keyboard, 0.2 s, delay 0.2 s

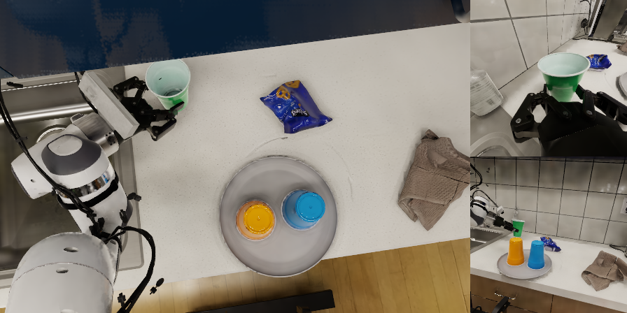R -142 827 291, 66 42 62, 68 2 -74, 70. Camera 907, 0 98 18, 100 0 0

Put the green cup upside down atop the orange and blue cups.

> d4 f5 s32 k9 j10
